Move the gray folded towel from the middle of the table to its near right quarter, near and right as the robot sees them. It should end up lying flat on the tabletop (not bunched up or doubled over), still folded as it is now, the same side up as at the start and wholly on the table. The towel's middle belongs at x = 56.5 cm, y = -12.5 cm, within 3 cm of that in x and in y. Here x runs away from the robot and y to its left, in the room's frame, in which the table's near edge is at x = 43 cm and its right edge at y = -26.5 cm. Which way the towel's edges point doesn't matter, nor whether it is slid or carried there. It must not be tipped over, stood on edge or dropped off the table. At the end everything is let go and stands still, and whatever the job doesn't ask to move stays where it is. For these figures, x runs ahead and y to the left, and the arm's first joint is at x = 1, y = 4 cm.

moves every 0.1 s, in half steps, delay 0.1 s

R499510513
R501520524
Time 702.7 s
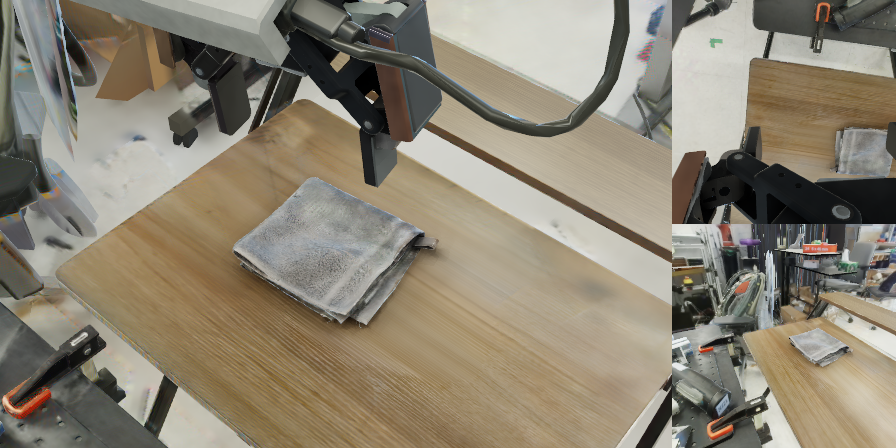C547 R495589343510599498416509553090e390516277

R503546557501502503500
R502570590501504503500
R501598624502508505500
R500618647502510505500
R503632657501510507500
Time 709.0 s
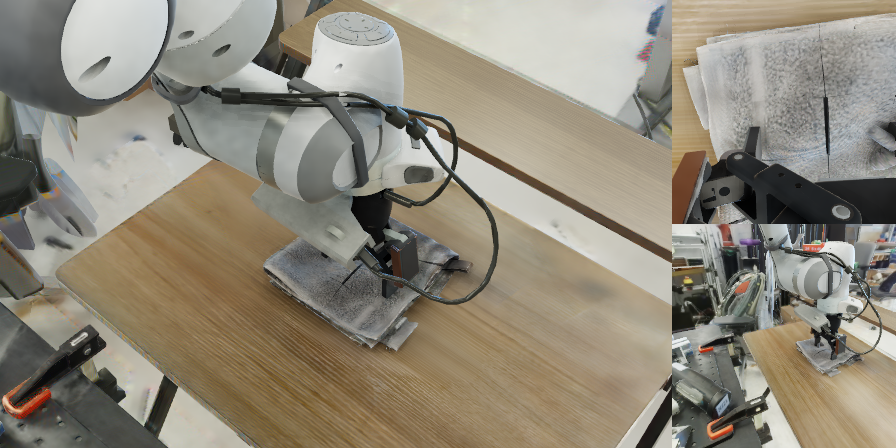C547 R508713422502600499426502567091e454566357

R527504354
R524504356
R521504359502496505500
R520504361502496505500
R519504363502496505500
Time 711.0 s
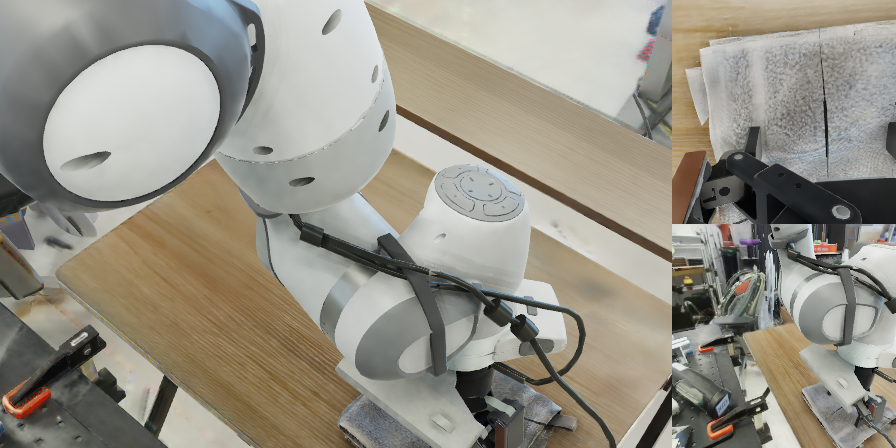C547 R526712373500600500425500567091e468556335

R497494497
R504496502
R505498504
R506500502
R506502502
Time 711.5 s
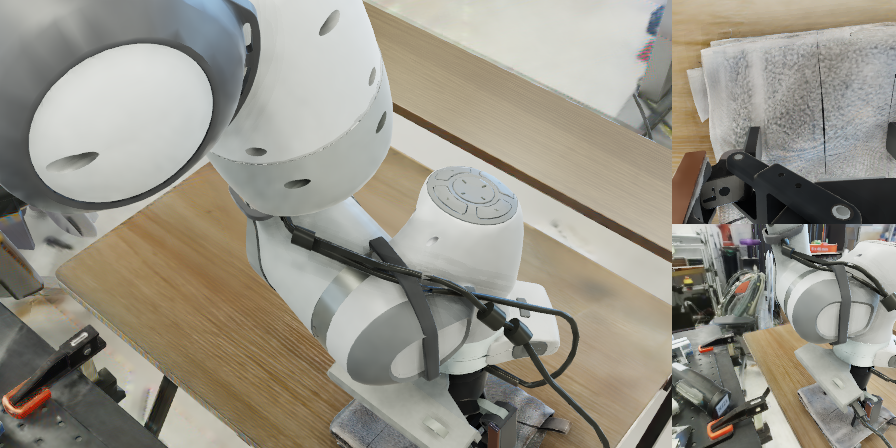C547 R525711372500600500425500566090e468555334

R506502502
R506502502
R506502502
R506502502
R506502502
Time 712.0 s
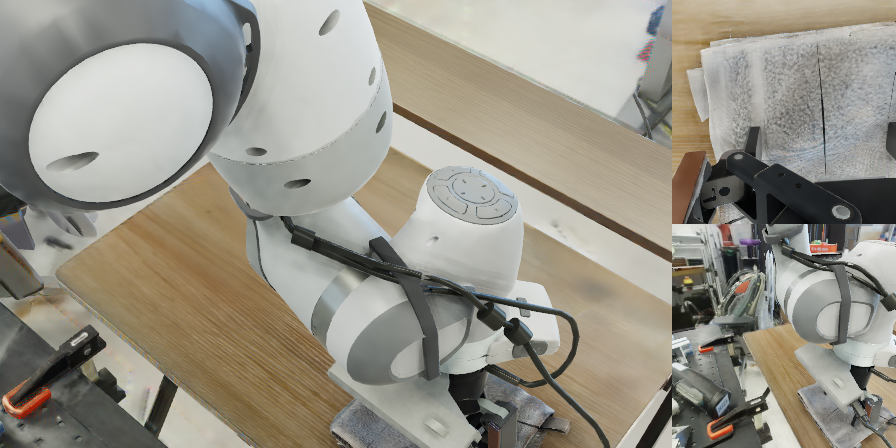C547 R525711372500600500425500566090e468555334

R504502502
R504502502
hold
hold
R500488500
R500472500
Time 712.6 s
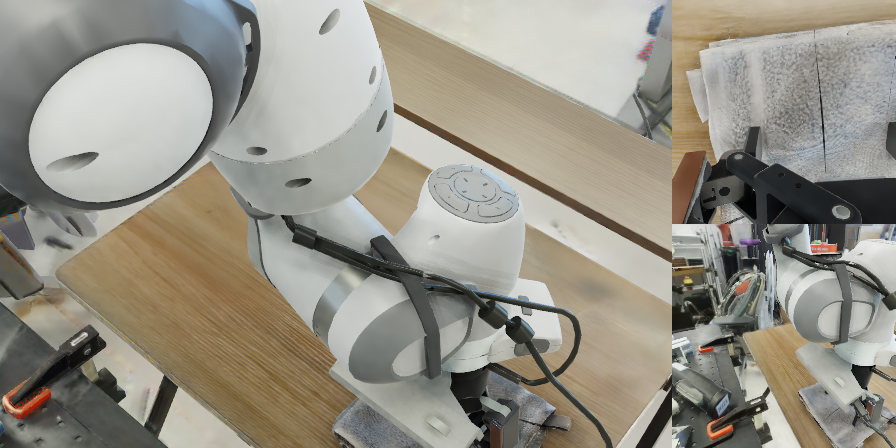C547 R525711373500600500425500566090e467553334

R499428497
R495386496
R486346488
R473322480
R461330473
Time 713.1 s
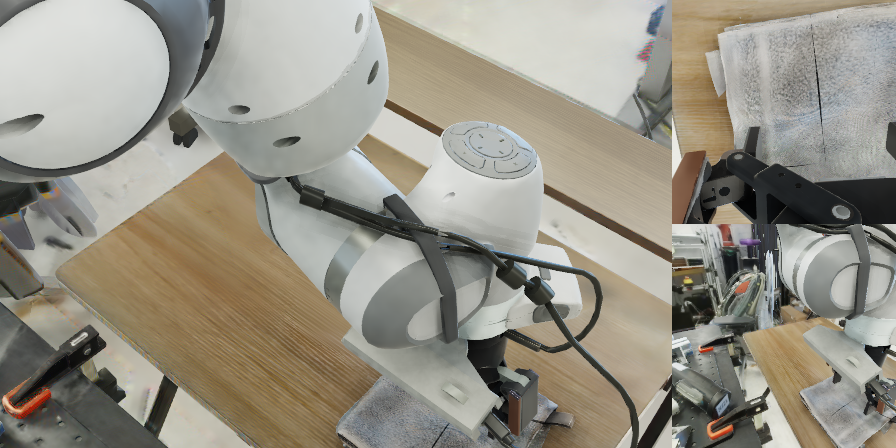C547 R529695374502600500425501566090e462545331

R454348470
R453392472
R456428476
R464464481500500506500
R470486488501500507500
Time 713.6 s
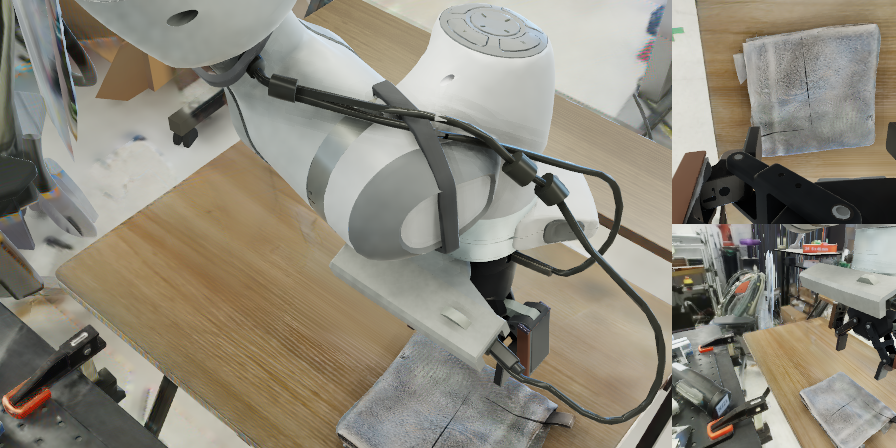C547 R526673371502600499425502566090e451531324

R478496491502500505500
R481500494
R483498495
R484496496
R486496497
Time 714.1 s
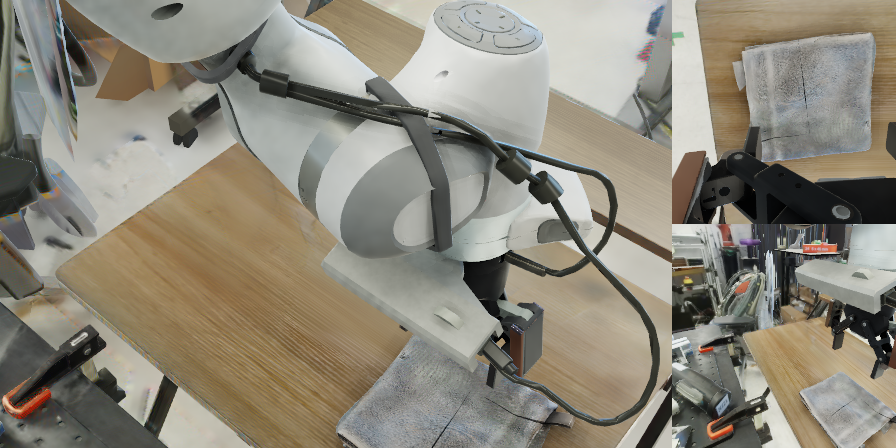C547 R524674370501600499425502566090e450530324

R489494500
R491492501
R495494502
R497496501
hold
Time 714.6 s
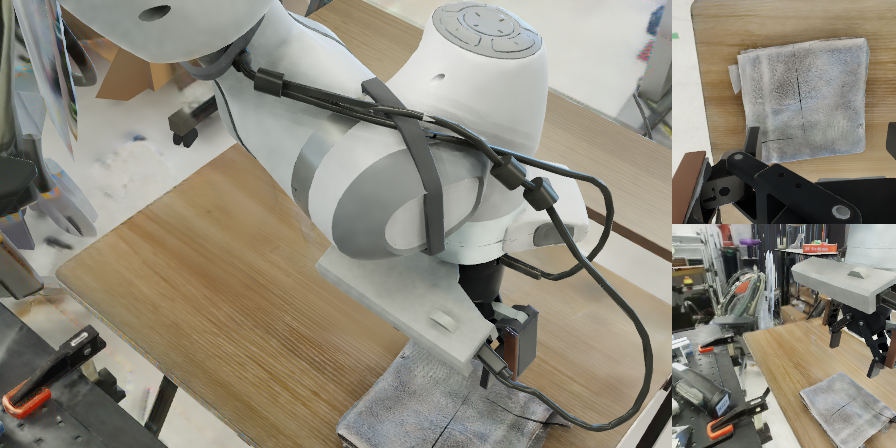C547 R523673370500600500425500566090e450529323

hold
hold
hold
hold
hold
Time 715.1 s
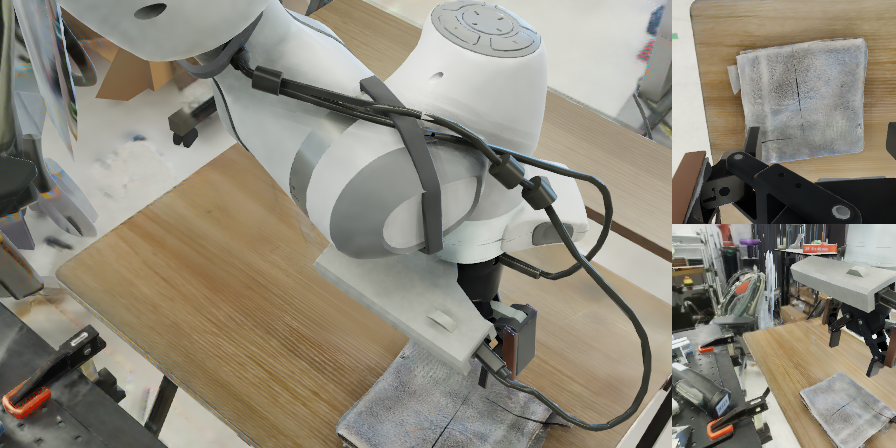C547 R523673370500600500425500566090e449529323

hold
hold
hold
hold
hold
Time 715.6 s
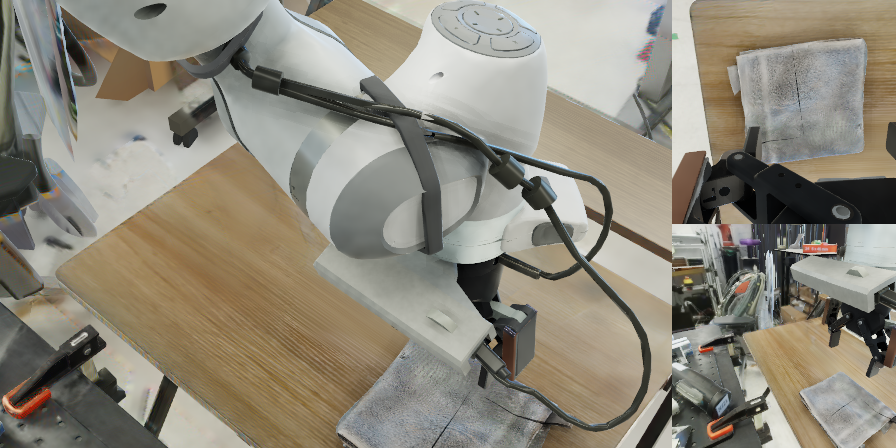C547 R523673370500600500425500566090e449529323

hold
hold
hold
hold
hold
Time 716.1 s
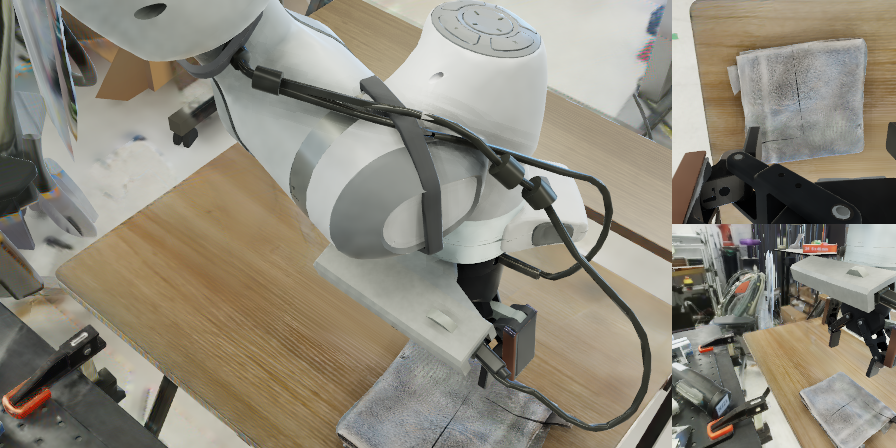C547 R523673370500600500425500566090e449529323

done
